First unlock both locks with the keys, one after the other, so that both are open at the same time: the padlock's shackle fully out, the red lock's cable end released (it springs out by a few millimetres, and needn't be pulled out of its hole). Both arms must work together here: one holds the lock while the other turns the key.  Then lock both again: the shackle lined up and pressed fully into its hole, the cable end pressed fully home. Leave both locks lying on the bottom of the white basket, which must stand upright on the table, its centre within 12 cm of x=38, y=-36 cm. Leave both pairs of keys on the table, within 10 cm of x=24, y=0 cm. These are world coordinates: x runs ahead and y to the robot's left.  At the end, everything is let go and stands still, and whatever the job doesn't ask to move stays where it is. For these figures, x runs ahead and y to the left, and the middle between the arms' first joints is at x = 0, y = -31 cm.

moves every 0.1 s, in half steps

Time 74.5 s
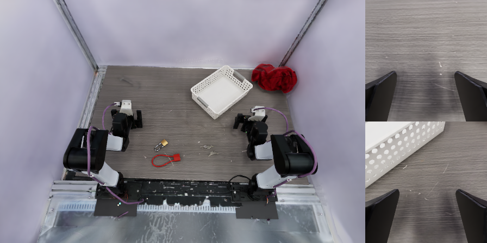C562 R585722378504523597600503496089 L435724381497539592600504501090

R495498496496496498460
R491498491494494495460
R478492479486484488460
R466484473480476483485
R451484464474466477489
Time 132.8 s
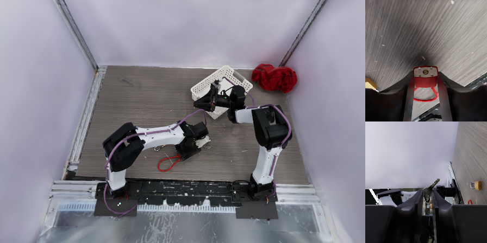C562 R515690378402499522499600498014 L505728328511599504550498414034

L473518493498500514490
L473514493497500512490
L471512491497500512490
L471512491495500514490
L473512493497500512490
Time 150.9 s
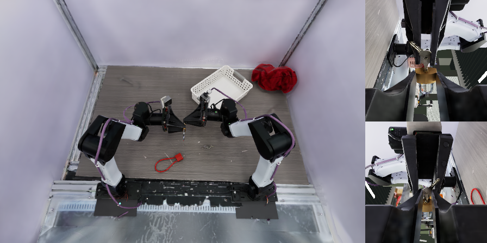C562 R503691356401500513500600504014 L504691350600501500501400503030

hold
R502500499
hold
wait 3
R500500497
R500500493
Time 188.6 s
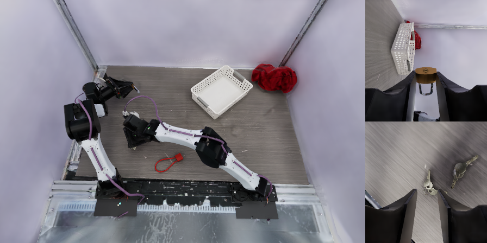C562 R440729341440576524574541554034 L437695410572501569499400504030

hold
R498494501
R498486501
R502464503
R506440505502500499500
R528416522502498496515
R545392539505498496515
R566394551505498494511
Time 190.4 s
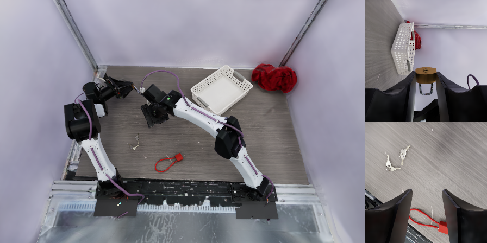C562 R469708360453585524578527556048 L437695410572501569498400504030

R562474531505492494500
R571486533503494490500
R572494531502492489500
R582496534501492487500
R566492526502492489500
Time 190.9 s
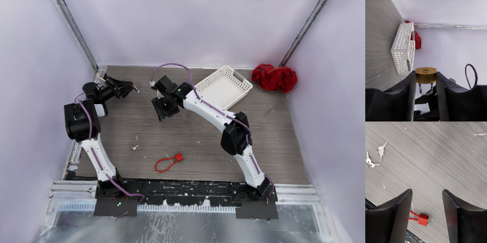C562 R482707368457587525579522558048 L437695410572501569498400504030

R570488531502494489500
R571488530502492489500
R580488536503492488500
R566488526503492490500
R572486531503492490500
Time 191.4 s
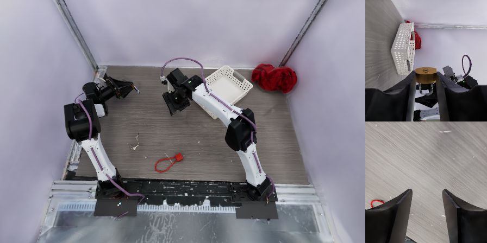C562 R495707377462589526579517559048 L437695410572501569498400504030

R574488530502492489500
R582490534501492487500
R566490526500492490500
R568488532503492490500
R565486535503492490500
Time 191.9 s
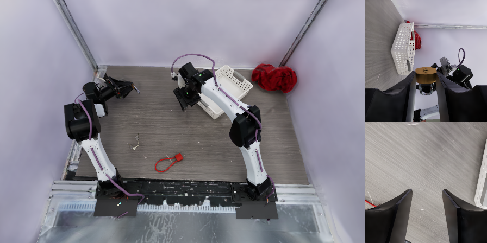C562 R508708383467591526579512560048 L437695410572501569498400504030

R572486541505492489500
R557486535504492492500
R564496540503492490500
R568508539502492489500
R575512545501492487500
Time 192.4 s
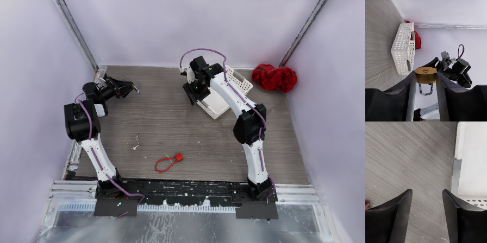C562 R521705390470591528578506562048 L437695410572501569498400504030

R557518535499494488500
R551522532499494488500
R544528527496494488500
R531526519497494490500
R521522515496496491500
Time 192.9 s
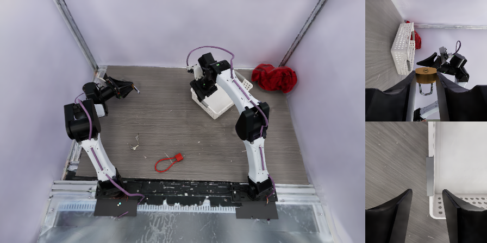C562 R529706396473592528577503564048 L437695410572501569498400504030

R510530517501498494500
R500538524505498496500
R499552523
R502560516
R502546513
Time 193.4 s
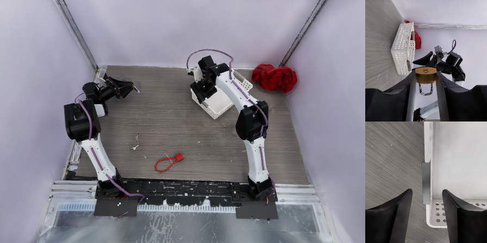C562 R530713397473592528576503565048 L437695410572501569498400504030

R504534512
R502522513503500498500
R504520509
R507516507
R508522504499500496500
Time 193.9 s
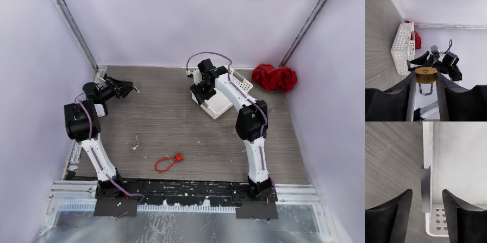C562 R530717397473592528576502565048 L437695410572501569498400504030

R508522501
R508516504
R508518501
R510518500499500496500
R510512500499500496500
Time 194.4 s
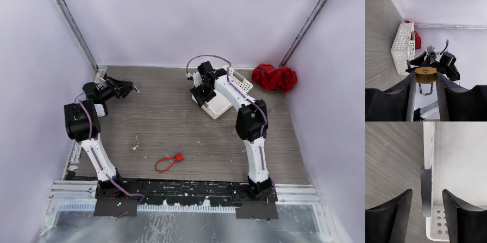C562 R530719396474593526576503565048 L437695410572501569498400504030

R508504504
R506502505
R506502505
R506502505
R508502504
R506502505
R505502504
R505502504
R504502502
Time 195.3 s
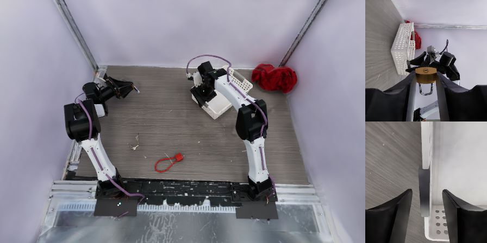C562 R531720396475593527576502565048 L437695410572501569498400504030

hold
hold
hold
hold
R497502500498500501460
R499502498497500500460
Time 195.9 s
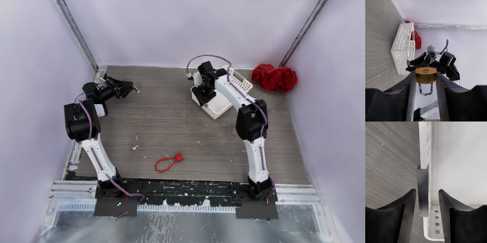C562 R531720396475593527576502565025 L437695410572501569498400504030

R499502498497500500464
R500502500499500498488
R500502500499500498488
R500502500499500498488
hold
hold
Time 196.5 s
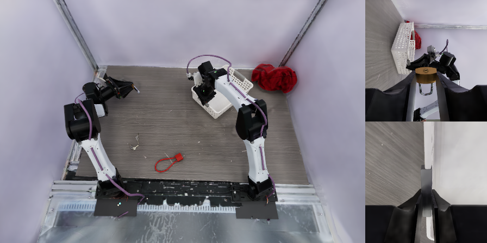C562 R531720397475593527576502565013 L437695410572501569498400504030

hold
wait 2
R493500490
R487500485
R469498464
R450498442
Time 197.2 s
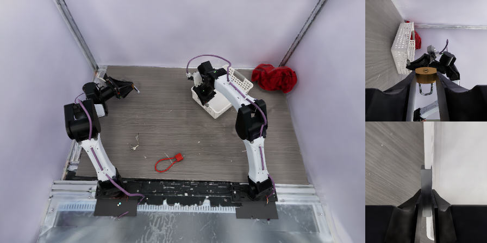C562 R531720396476593527576501564013 L437695410572501569498400504030

R431498422
R420498407
R432496421
R437496427499504506490
R441494429499506506490
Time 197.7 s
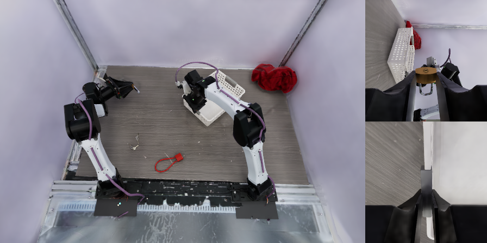C562 R519720384477594526575500566013 L437695410572501569498400504030

R449494436501506504490
R440494428501504504490
R439494426
R445494431501504504490
R450494438501504504490
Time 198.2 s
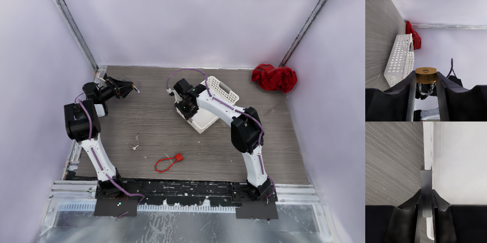C562 R509720373477594526575500566013 L437695410572501569498400504030

R460494448501504504490
R469494454501506504490
R475494459501506504490
R477492462
R482492469
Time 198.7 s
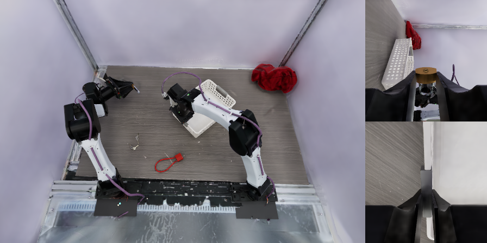C562 R503720368477594526576500565013 L437695410572501569498400504030

R483494470
R485492469
R485492469
R483494466
R485494469
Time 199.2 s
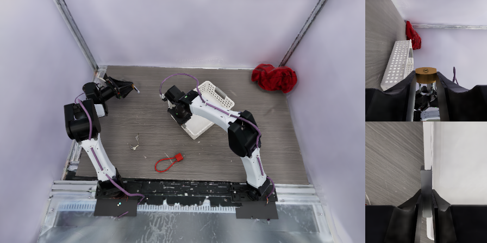C562 R501720365477594527576500565013 L437695410572501569498400504030

R488494474
R494492478
R496492481
R496494481
R496492481
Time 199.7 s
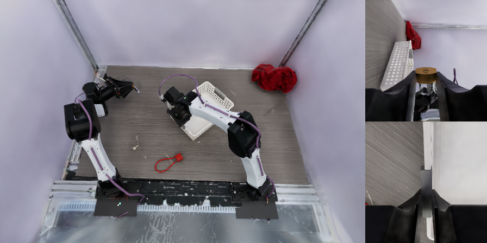C562 R500720364477594527576500565013 L437695410572501569498400504030

R497494482
R497494490
R498494497
R498494501
R500494503
R498494501
R498494504
R498494504
R498494504
R498494504
R498494504
R498494504
R498494504501500502524 L504500495
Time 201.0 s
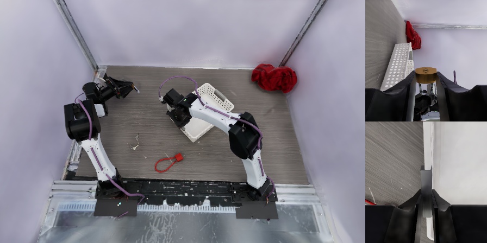C562 R500720362477594526577501564014 L437695410572501569498400504030

R498494504501500502524 L509500491500504500490
R498486504501498502521 L521498478500508500490
R500482503 L534496465500510500490
R500464503 L553494444500516500490
R501444502501496502500 L567482429504520502490
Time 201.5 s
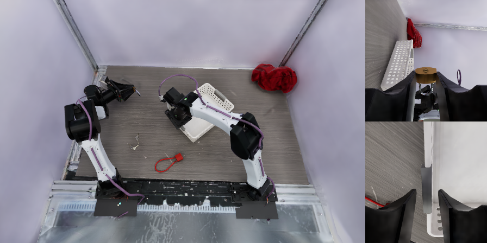C562 R500718362476593527577501564036 L438698407573503569497400508030

R503450500 L561470441510520503490
R510460493501492504540 L566464437512522503490
R517470485501488509540 L563470434511524502490
R515480484500486510540 L564480431507522502490
R517488480505480516516 L572478425507526502490
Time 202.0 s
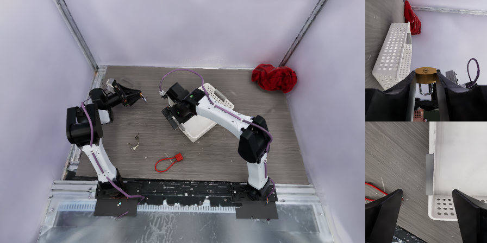C562 R500706360468590530575504567082 L449695396580503560498400507030

R512494486508476521511 L575476423508526501490
R512504489508476521500 L567478426508524501490
R505500494512474526500 L570482422508526501490
R498496497514472532500 L570482422507526502490
R499500496513472528500 L565482426506524501490
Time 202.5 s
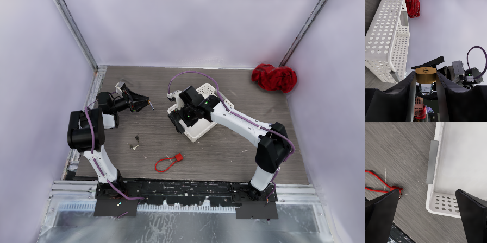C562 R504704356454584530567510573088 L460693386586502551499400507030

R496494495514470529500 L568482423506524501490
R494492495516470533500 L567484422506524501490
R495498494514470529500 L561488428506522501490
R499496491514470532500 L565486426506524501490
R495490494515468534500 L566486425506524501490
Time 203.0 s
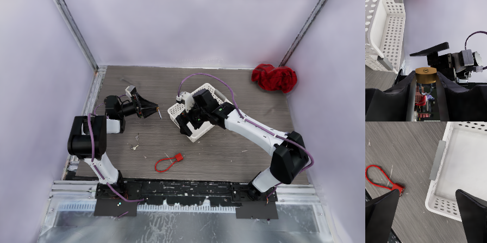C562 R507700354437572529555515582088 L472691375592502540500400506030

R496494491514470529500 L560490429506522501490
R496490488515468531500 L564492429506522501490
R495488486517466534500 L567494432503522500490
R498496487514470529500 L558496443503518500490
R498492484516468533500 L563494447503520500490
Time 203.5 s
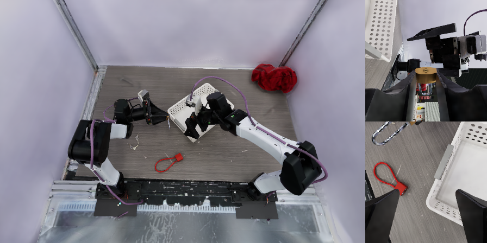C562 R509697351422557525541518589088 L484689363597502525500400505030

R497486482517466537500 L565496450503520500490
R497492485514470529500 L553498461503516500490
R500488483516468533500 L556498464503516500490
R499484481517466534500 L550498474503514500490
R500494480514470529500 L543498481503510500490
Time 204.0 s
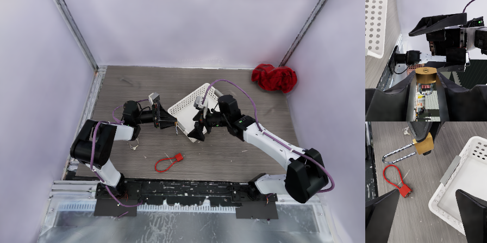C562 R511693348409538517525516595088 L495689355599501513501400504030

R503490480516468533500 L545498484503512500490
R501484477519466536500 L540500493503510500490
R502492479514470529500 L533500498501508502490
R496488481516468533500 L528504497
R486482481519466536500 L520504497498504501490
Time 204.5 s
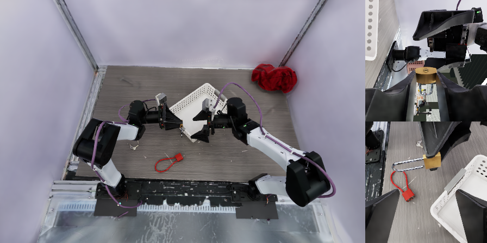C562 R512689345402519507509510599088 L501688353600501508501400504030

R488492484514472529500 L517504500
R487500489509476523500 L514504502
R484506495506478518500 L512504503
R482512496504480519500 L510502503
R485520496502482516500 L511500502
